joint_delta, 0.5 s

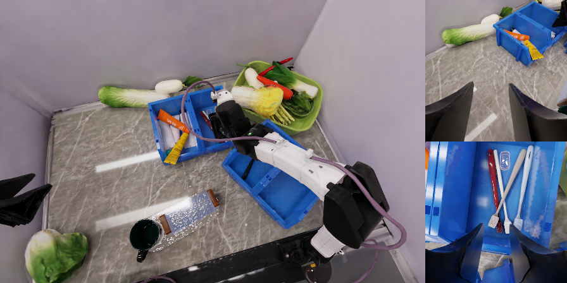R joints 24 109 78 -12 11 11, 465 -116 113, 74 14 -66, 18 -98 -2, 39. L joints 36 76 71 -32 73 35, 334 366 308, 76 -63 -17, -64 -77 0, 50. Camera 140 -4 758, 39 -10 -91, -25 -97 0

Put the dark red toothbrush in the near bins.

R485547536564453442501 L500500500500500500501
